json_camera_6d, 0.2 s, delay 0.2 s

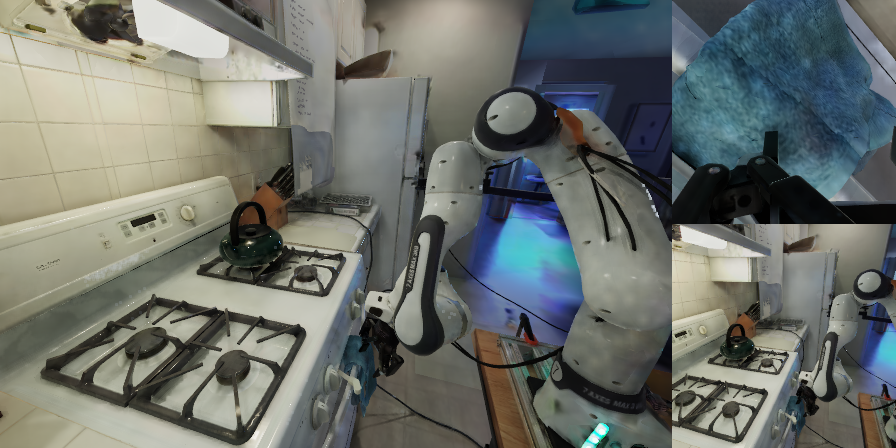R 91 380 733, -36 84 40, 46 53 -71, 68. Camera 451, 4 -94 -33
{"arm": {"position": [0.091, 0.380, 0.733], "rotation": [0.812, 0.066, 0.580, 0.462, 0.535, -0.707], "gripper": 0.068}}

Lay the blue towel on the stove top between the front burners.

{"arm": {"position": [0.086, 0.377, 0.733], "rotation": [0.809, 0.070, 0.584, 0.464, 0.534, -0.707], "gripper": 0.068}}
